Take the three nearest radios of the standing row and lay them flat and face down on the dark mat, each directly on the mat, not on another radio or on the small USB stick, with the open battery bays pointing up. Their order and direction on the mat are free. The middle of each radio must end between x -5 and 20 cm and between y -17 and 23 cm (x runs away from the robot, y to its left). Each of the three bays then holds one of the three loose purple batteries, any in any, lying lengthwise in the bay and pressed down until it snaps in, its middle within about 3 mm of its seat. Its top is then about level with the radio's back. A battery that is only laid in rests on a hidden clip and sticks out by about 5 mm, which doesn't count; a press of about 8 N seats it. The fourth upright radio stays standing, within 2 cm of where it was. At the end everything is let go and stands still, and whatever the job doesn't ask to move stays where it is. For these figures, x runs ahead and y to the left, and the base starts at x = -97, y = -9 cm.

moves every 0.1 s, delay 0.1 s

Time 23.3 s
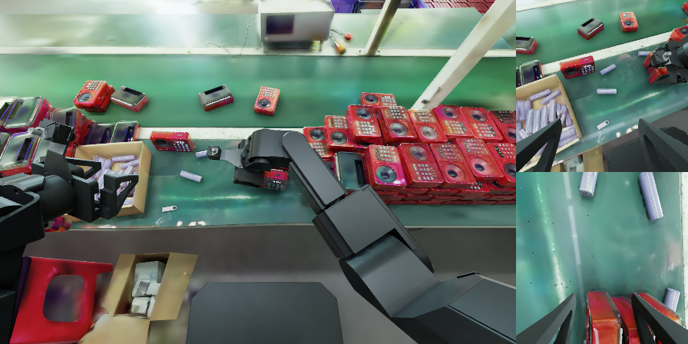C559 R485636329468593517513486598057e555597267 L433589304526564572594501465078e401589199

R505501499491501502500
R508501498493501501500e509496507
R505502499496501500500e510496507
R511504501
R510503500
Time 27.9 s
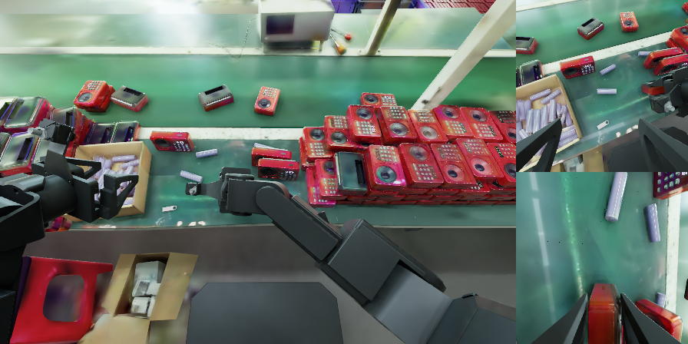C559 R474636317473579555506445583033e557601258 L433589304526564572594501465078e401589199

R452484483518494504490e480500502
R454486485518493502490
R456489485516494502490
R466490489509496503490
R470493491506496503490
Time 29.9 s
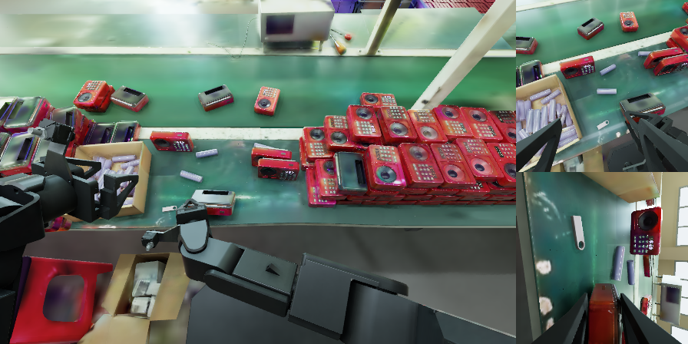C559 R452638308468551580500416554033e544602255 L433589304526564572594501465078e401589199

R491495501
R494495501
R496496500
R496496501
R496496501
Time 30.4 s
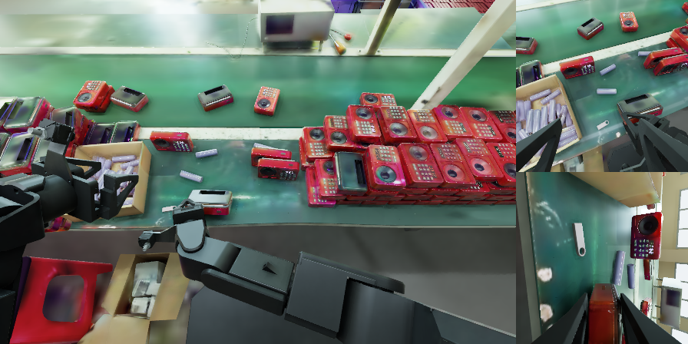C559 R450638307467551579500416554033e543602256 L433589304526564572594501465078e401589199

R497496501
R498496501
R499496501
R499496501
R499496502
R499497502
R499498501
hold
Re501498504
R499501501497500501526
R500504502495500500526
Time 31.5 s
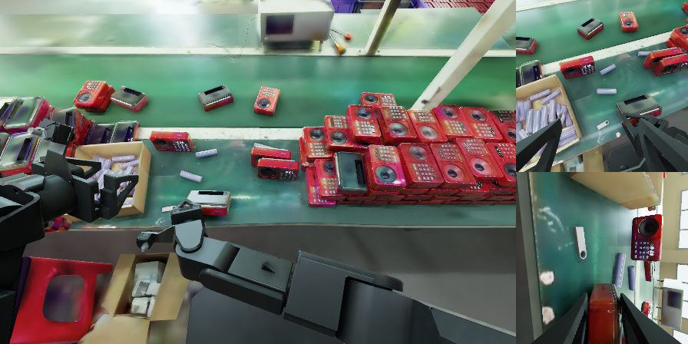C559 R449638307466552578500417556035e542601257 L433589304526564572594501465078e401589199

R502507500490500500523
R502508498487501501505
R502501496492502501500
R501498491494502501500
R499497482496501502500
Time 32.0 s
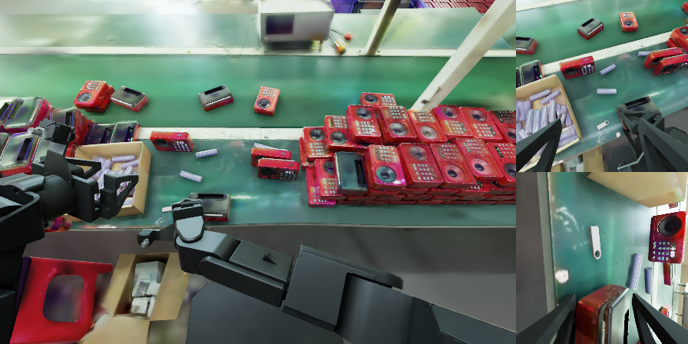C559 R450641305467564569499426568058e542601257 L433589304526564572594501465078e401589199

R499496476
R502495481
R505491490
R511479500e514498509
R518471505e520497513
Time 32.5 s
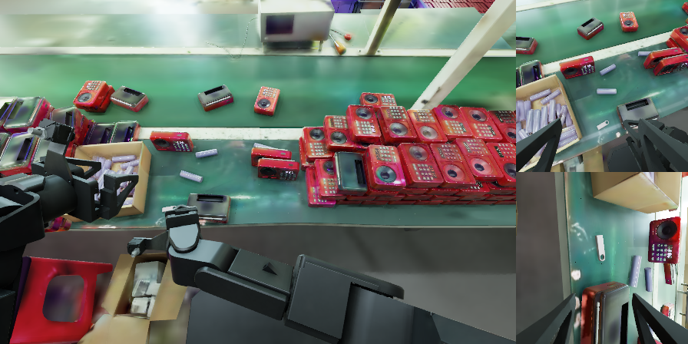C559 R449636299466566567501429571058e544602255 L433589304526564572594501465078e401589199

R528474514501501500500
R533483514498502502500
R534492514498503501500
R537496516499503500500
R537498516498503500500
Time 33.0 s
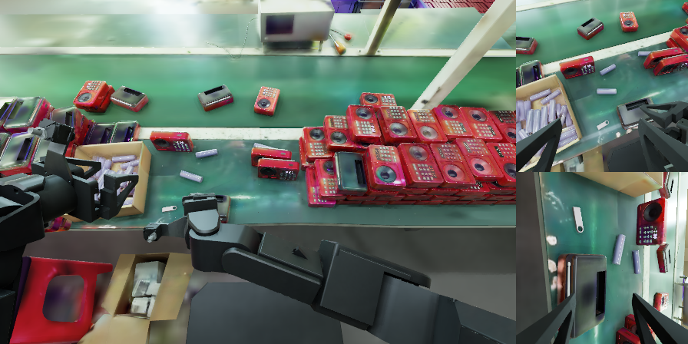C559 R462628304466567566502430572058e555601259 L433589304526564572594501465078e401589199

R541499518499503500500
R532500514
R531500513499503499500
R533499513497503500500
R540498518498503500500
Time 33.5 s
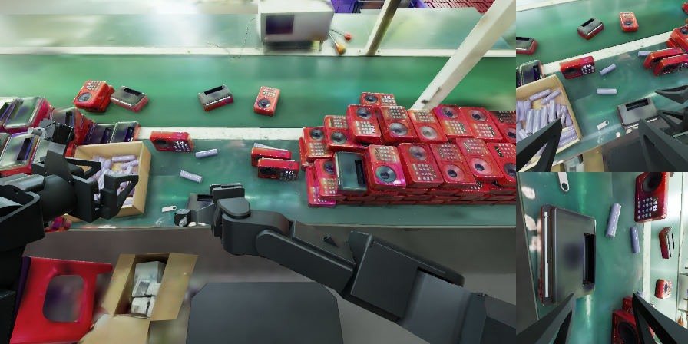C559 R475628309468569564504433574058e567599260 L433589304526564572594501465078e401589199

R535500516500503499500
R532500514500503500500
R533499513498502501500
R541499517498503499500
R535499516500504498500
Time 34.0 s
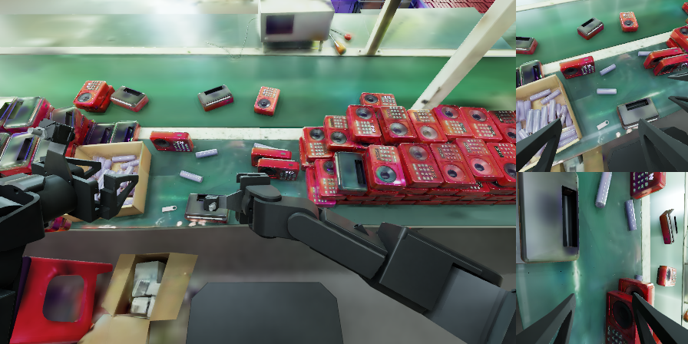C559 R491629316470571563506435576058e579596260 L433589304526564572594501465078e401589199

R531498513499503500500
R532499512498502501500
R543499518499503499500
R536500515499504498500
R530499512499503499500
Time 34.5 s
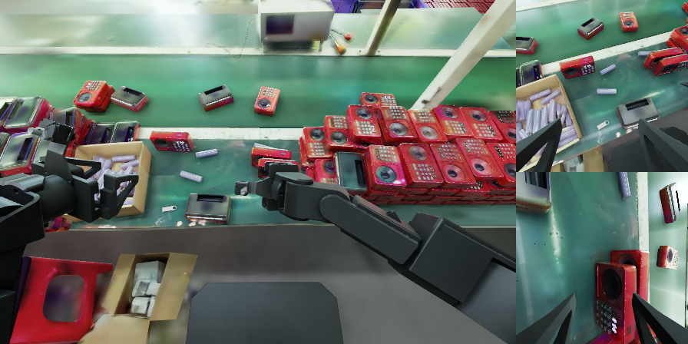C559 R506629323473573563508437577058e590591260 L433589304526564572594501465078e401589199

R524499509
R529499512500503499500
R529500512499504498500
R520501507
R518500507
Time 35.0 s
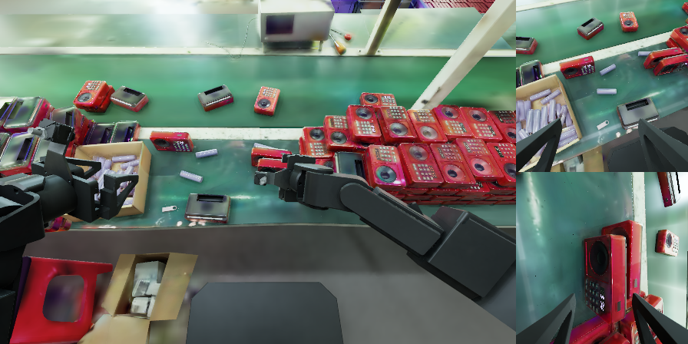C559 R513628326472574561510439578058e596588260 L433589304526564572594501465078e401589199

R516501505
R515501505
R514501504
R516502505
R518502506499503499500
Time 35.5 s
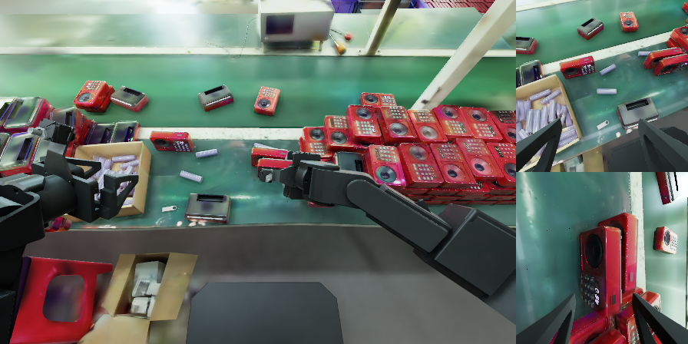C559 R516627327471574561510438578058e598586260 L433589304526564572594501465078e401589199

R517502506499503499500
R514502505
R512503503
R511504503
R510503502
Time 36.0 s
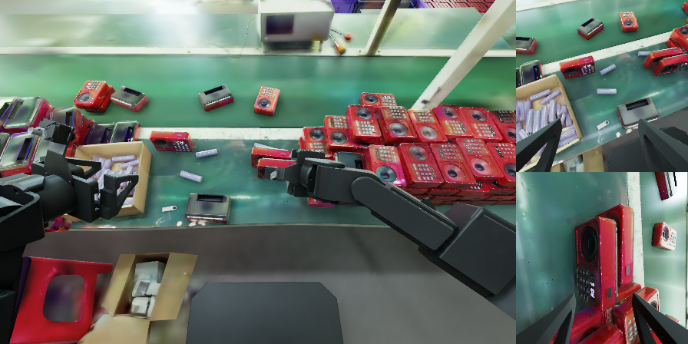C559 R517627328472574561511439578058e599586260 L433589304526564572594501465078e401589199

R510503502
R510503502
R508503502
R505502501
R502501500
hold
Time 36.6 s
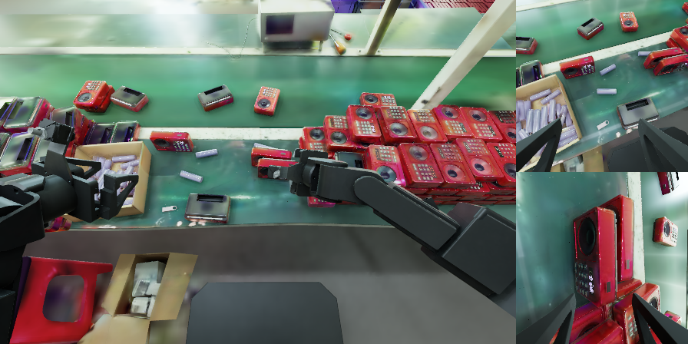C559 R520628328473574561511439578058e600584261 L433589304526564572594501465078e401589199

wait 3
R502504505492499501500
R504508510484498502500
R507506521484500501500
R504506520484501501500
R499510512483501501500
R495512506482501502500
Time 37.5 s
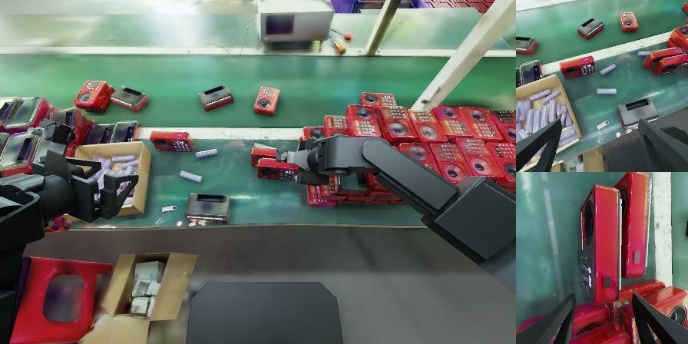C559 R523633331469589533510469595058e598580269 L433589304526564572594501465078e401589199

R496511505484501502500
R498510504485501502500
R494506504490501501500
R491502505495501500500
R485498501496499502500
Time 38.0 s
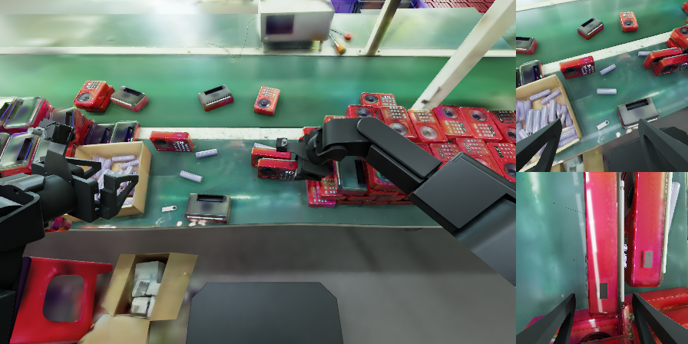C559 R523637332468594512513491599058e594578276 L433589304526564572594501465078e401589199

R485499501497499501500
R486498502497499501500
R487498501
R490499501
R491500499
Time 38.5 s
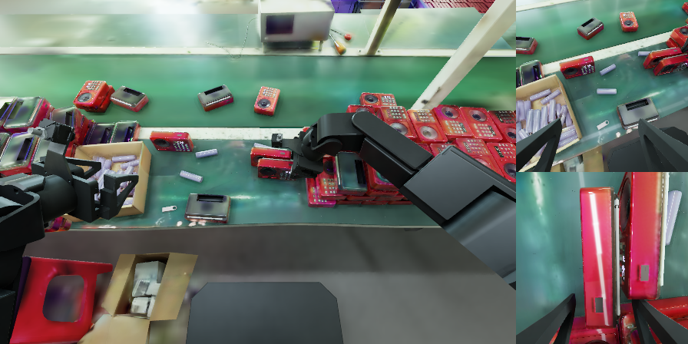C559 R520636333467594508513496599058e591578278 L433589304526564572594501465078e401589199

R491499498
R491499498
R492499498
R494500499
R497500499
R498500499
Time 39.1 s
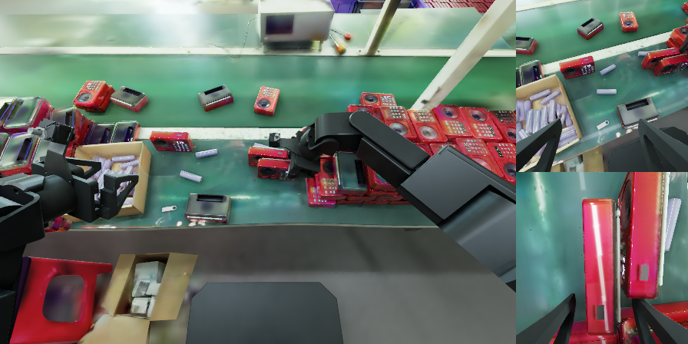C559 R519636333466594508513496599058e590578278 L433589304526564572594501465078e401589199

hold
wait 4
R499500500500500500460
R499500500500500500460
R500500500500500500460
R502500500500500500468
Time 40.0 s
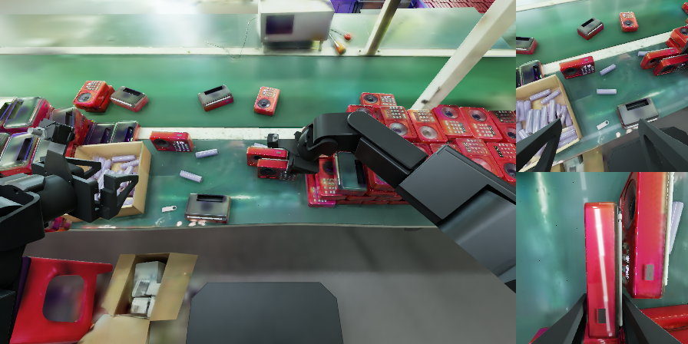C559 R518636333466594508512496599033e590579279 L433589304526564572594501465078e401589199

R502500500500500500468
R502500501500500500468
R502498498
R502496496
R501492489504500499490
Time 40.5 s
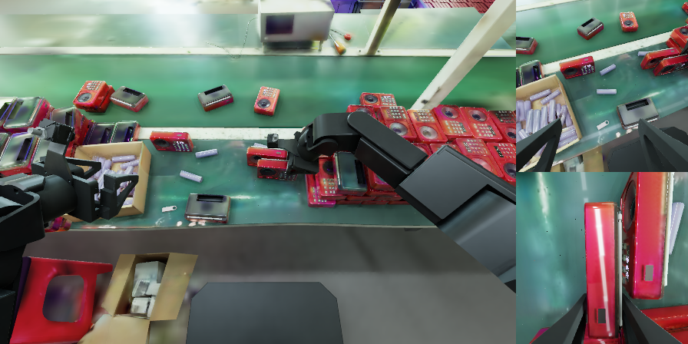C559 R518636332467594507511496599033e591579277 L433589304526564572594501465078e401589199

R499486483508499500490
R501490479513498500490
R503493483517498500490
R501493484518497501490
R500494485519497501490
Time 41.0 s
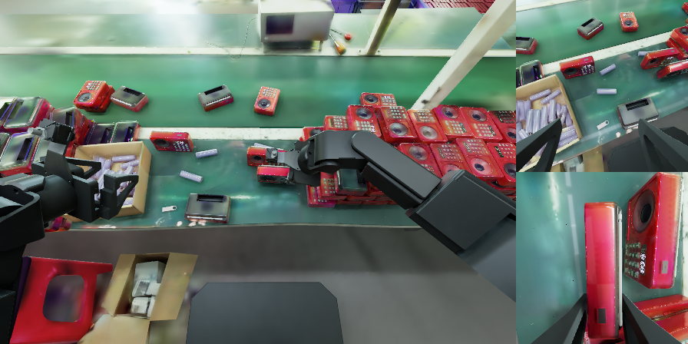C559 R517633326469590530509472595033e595583268 L433589304526564572594501465078e401589199

R501495484519497500490
R501498482518496500490
R500498481517496500490
R501498483517497499490
R500499482518497500490
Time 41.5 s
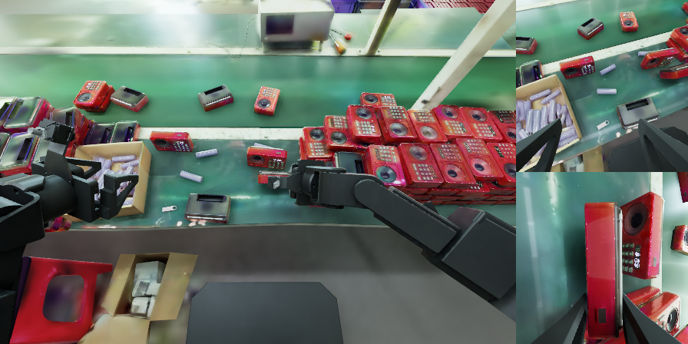C559 R518632322468574559505439579033e600586256 L433589304526564572594501465078e401589199

R500501481517497500490
R502507478514497499490
R502508481512498499490
R503509484509498499490
R504508490504499499490
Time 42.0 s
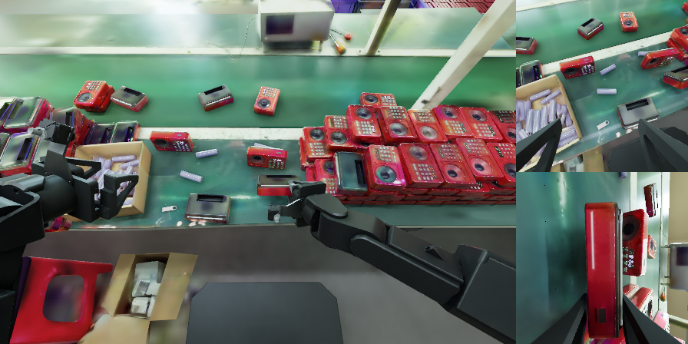C559 R516632315465554576502419559033e602589247 L433589304526564572594501465078e401589199

R507509493501500498490
R508508495503501498490
R507510493503501499490
R506513491501500499490
R505511493501500498490
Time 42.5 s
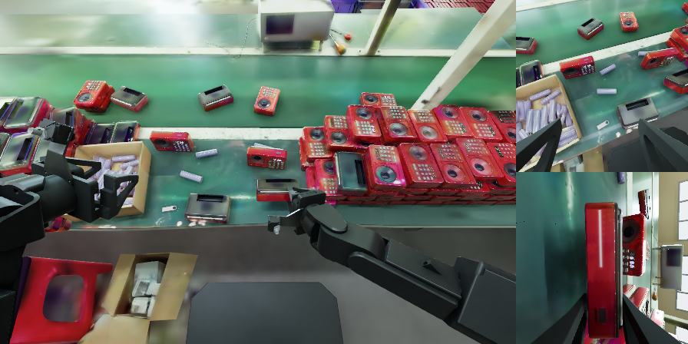C559 R517635313465551579502416555033e602590244 L433589304526564572594501465078e401589199

R505507496
R504507497
R504506497
R504505498
R503503498
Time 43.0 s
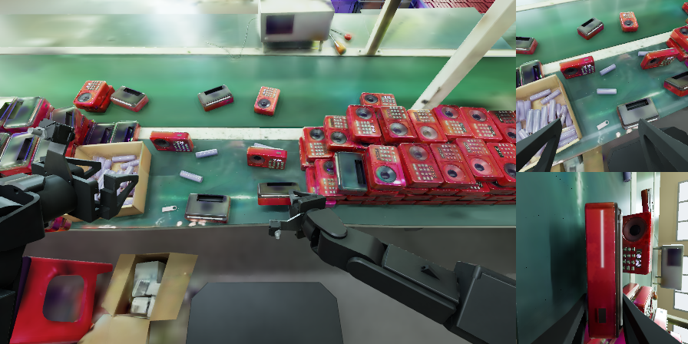C559 R517637312466551579501416554033e602590243 L433589304526564572594501465078e401589199

R503503498
R503502498
R504502498
R502502498
R502501499
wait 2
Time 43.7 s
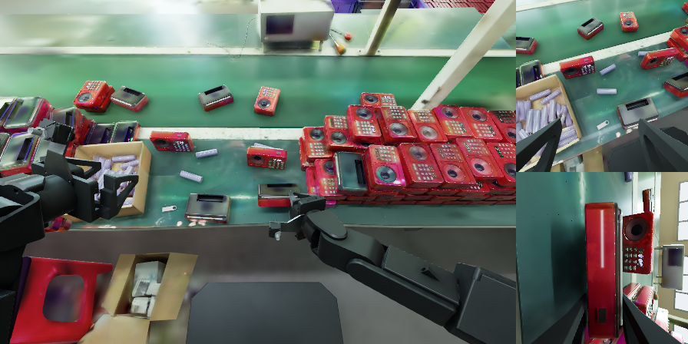C559 R518637312466551579501416554033e602590243 L433589304526564572594501465078e401589199

hold
hold
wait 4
R500503501497500500526
R500505501494500500526
R500506500490500500523
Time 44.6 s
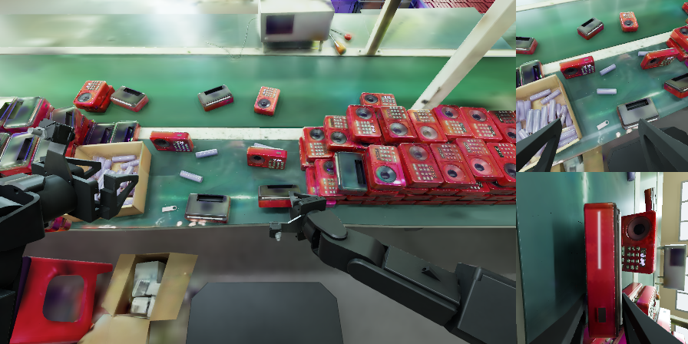C559 R518639310466555576500419558053e602590243 L433589304526564572594501465078e401589199

R500504502488500500505
R500497501493501501500
R500496494496500501500
R499496484
R498494478
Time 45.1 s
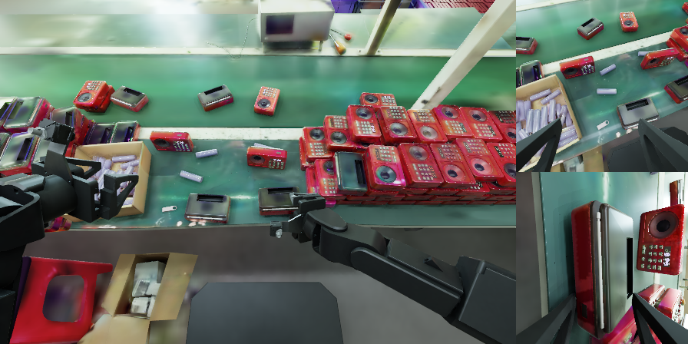C559 R519642307467565568500428569058e603589244 L433589304526564572594501465078e401589199

R496491483
R495486493
R495475501
R495466504
R490464518501500502500
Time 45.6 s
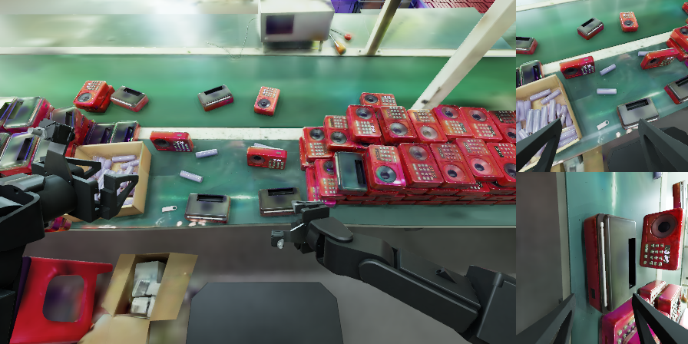C559 R519636302467567566499430571058e604588243 L433589304526564572594501465078e401589199

R486467530500501502500
R482477539499502502500
R475484540499502504500
R479494537498502502500
R485500536496503500500
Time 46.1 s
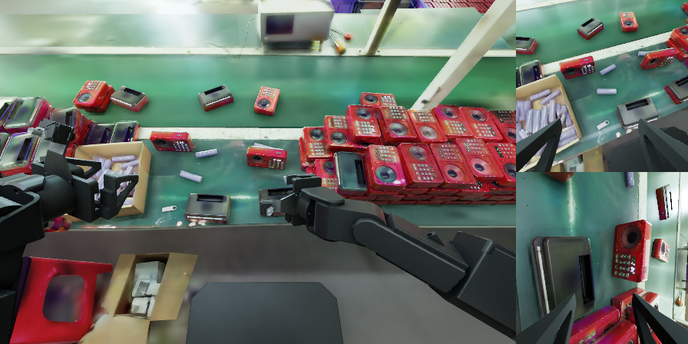C559 R512628316467569564502432574058e599588254 L433589304526564572594501465078e401589199

R485499538496503501500
R483496538498503501500
R489497524
R490498518498501501500
R491500517497501501500
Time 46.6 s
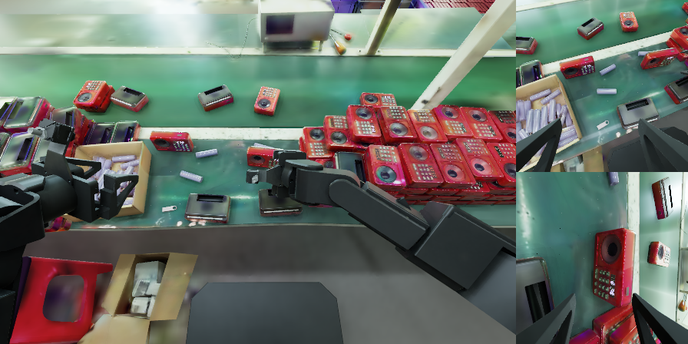C559 R507629329470573562504436577058e590589264 L433589304526564572594501465078e401589199

R489496522
R489494519499501501500
R491497514
R492497512498500501500
R493496509
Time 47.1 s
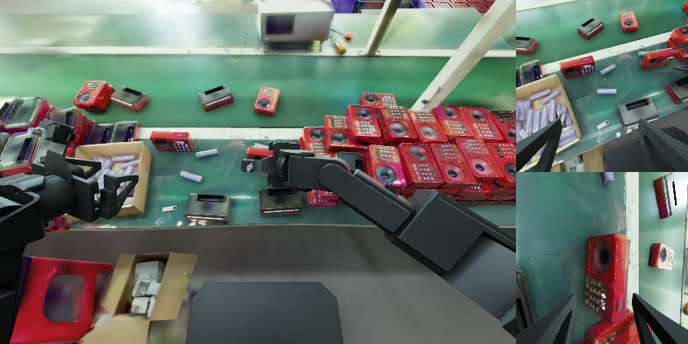C559 R505629335471575560505439579058e586588268 L433589304526564572594501465078e401589199

R493494511e490502504
R492495510500501502500e490503504
R491496510
R492498507
R494496507
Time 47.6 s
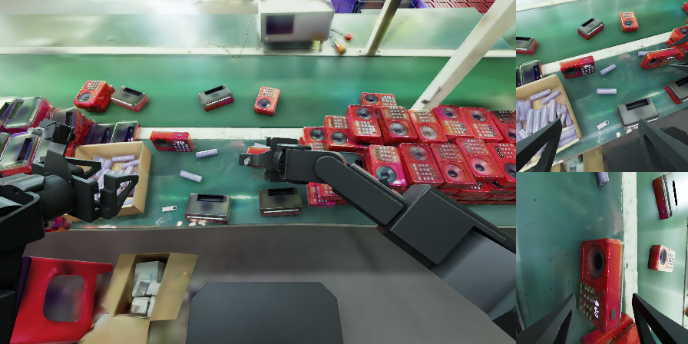C559 R504629338472575560506439579058e584589269 L433589304526564572594501465078e401589199

R493495505
R494496503
R494496502
R494496502
R494496502
R495496502
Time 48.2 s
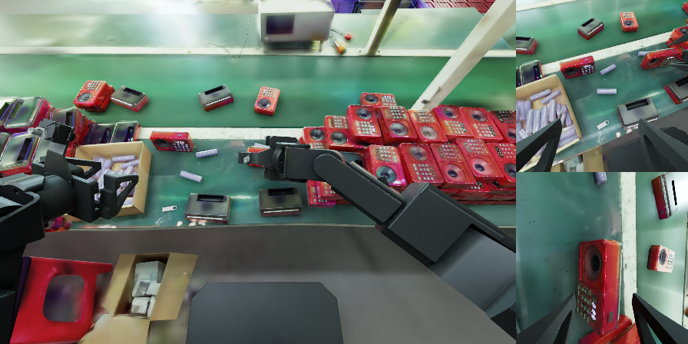C559 R503628339471574560506439579058e584588270 L433589304526564572594501465078e401589199

R497498502
hold
hold
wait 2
R498504505495502500500
R497509510491505501500
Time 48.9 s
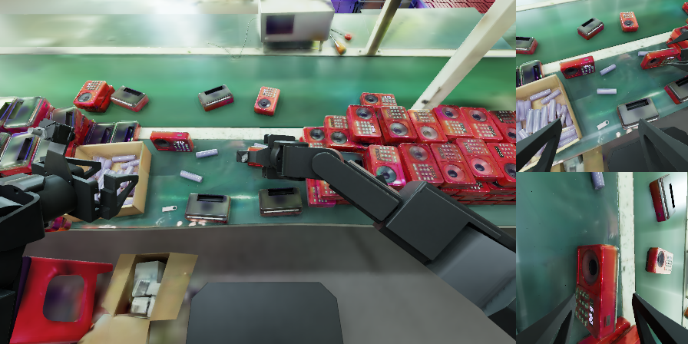C559 R502629339471576558507442581058e582588271 L433589304526564572594501465078e401589199

R499507513492506501500
R503508509491506500500
R505511508486504501500
R503510509484501502500
R505505512491502500500
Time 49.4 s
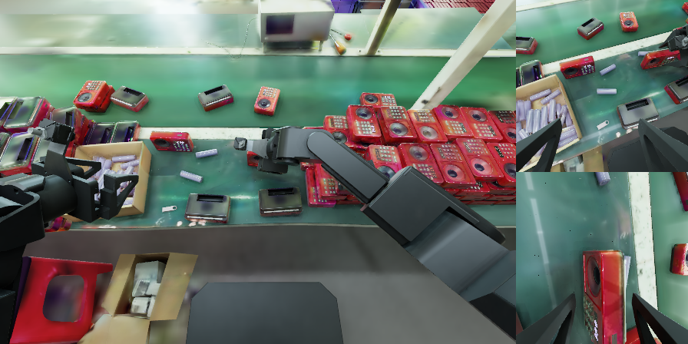C559 R501633343470586541514461591058e577587276 L433589304526564572594501465078e401589199

R506507507491502500500
R503511499487500501500
R503511501488501501500
R503507505489501501500
R503509502488501501500
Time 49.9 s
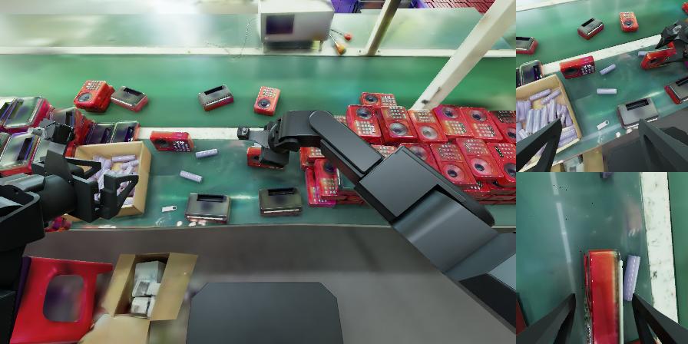C559 R501635344468592524515480597058e573584282 L433589304526564572594501465078e401589199

R503509501490501500500
R503506500491501500500
R503503499491501501500
R503501501495501500500
R503501502
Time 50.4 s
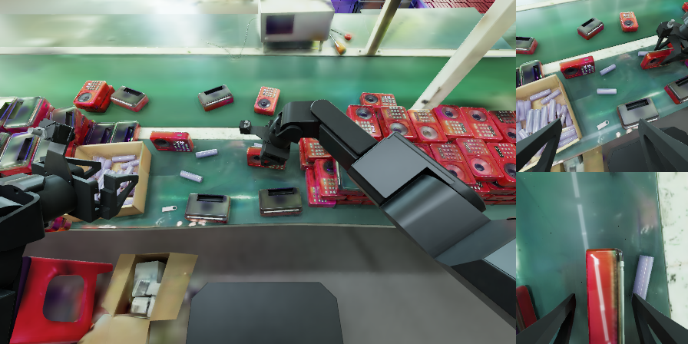C559 R502637344467594510516495599058e570581285 L433589304526564572594501465078e401589199

R501502500
hold
hold
hold
hold
R500500499500500500460
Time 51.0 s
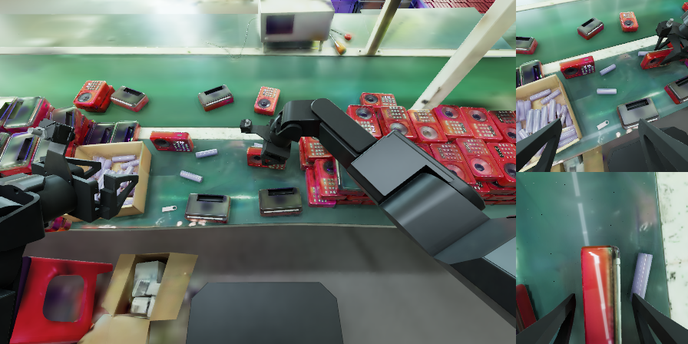C559 R502637344467594510517496599058e570581286 L433589304526564572594501465078e401589199

R500500500500500500460
R500500500500500500460
R500500500500500500468
R500500500500500500468
R500500500500500500468
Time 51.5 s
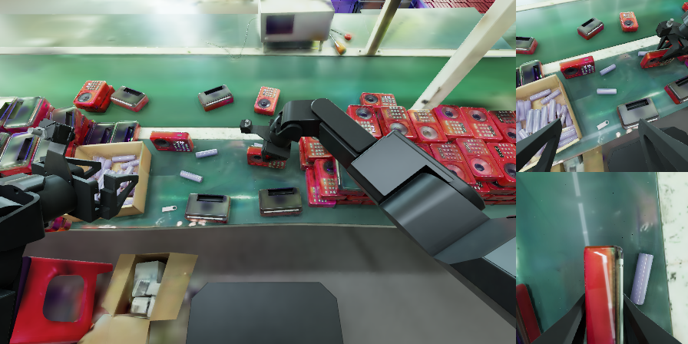C559 R502637344467594509516496599033e570581285 L433589304526564572594501465078e401589199

R500498498
R499496496
R495490491503499501490
R489483487506497502490
R484484486511495502490
R485486490516495501490
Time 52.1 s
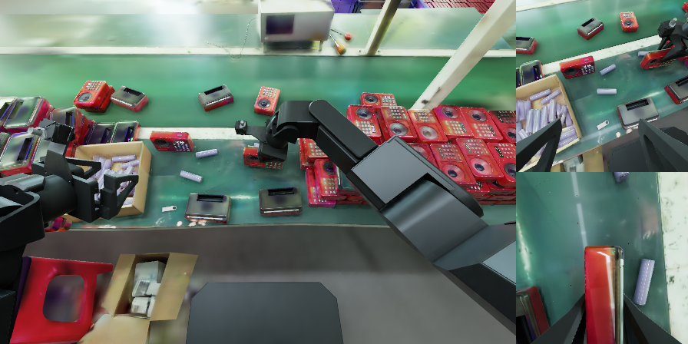C559 R498632342466593516514488598033e571583283 L433589304526564572594501465078e401589199

R488492492518493501490
R488497491517492501490
R491500491516493499490
R490500491517492500490
R488500490517492500490
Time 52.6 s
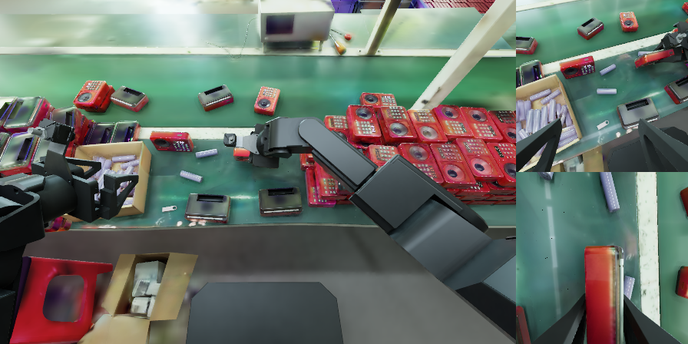C559 R491630341463583541505457590033e572587278 L433589304526564572594501465078e401589199

R489500490517493500490
R488500490516492500490
R489501489516492500490
R488504490517493500490
R486509487516493499490
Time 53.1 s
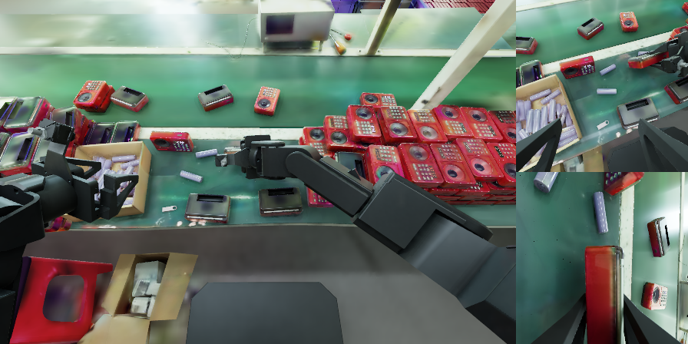C559 R485629341458565563496430571033e573589275 L433589304526564572594501465078e401589199

R485515485512494499490
R487518487508495499490
R491518490505496499490
R490515491504497499490
R492509493503498500490
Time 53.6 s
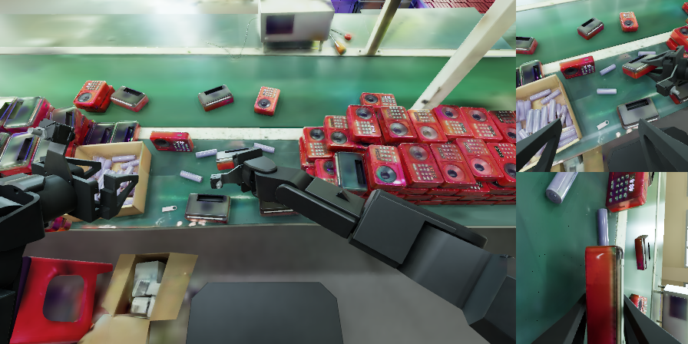C559 R480633339453554570491418557033e572591273 L433589304526564572594501465078e401589199

R493510492
R495510493501499499490
R494511493502498499490
R493511492502498500490
R495510492
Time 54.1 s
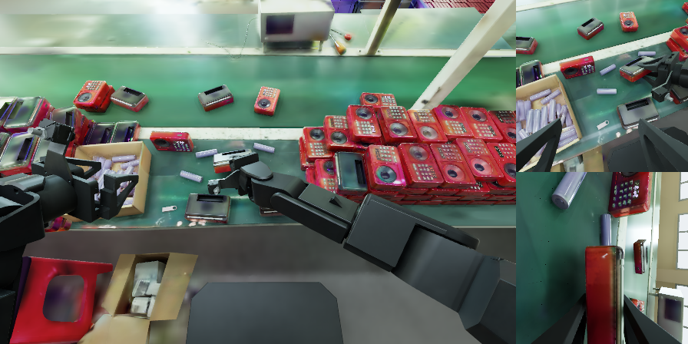C559 R478636338452550572491416553033e570592272 L433589304526564572594501465078e401589199

R496509492
R496506494
R496505495
R497504495
R497503494
